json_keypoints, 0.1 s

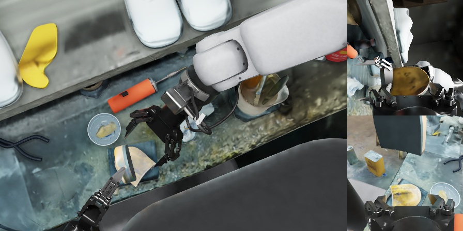R 243 26 88, -24 66 -71, 93 37 3, 87. L 206 60 225, 56 -83 2, -12 -6 99, 82. Camera 118 -4 1024, 18 -7 -98, -36 -93 0
{"right": {"points": [271.9, -53.6, 173.4, 192.9, 6.1, 87.1, 292.1, 45.6, 89.8]}, "left": {"points": [138.4, 159.8, 222.6, 199.4, 57.5, 275.6, 211.7, 63.3, 174.5]}}

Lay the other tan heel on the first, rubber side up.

{"right": {"points": [271.8, -53.6, 173.5, 192.5, 5.9, 87.0, 292.6, 45.9, 89.9]}, "left": {"points": [143.1, 179.6, 245.9, 217.4, 101.8, 314.0, 229.0, 86.8, 231.1]}}
